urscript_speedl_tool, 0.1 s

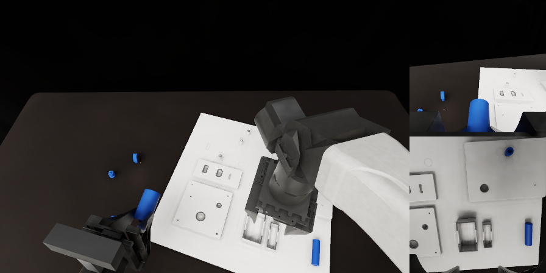R 119 456 134, 7 99 12, 93 -2 -38, 55. L -123 462 152, 26 15 95, 96 -1 -26, 29. Camera 559, 0 80 59, 100 1 0

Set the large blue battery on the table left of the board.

speedl(in_tool([0.007, 0.095, 0.032, -0.02, -0.04, -0.09]), a=5) # right
rq_move(68) # right
speedl(in_tool([0.005, -0.080, -0.015, 0.11, -0.03, -0.01]), a=5) # left
rq_move(255) # left
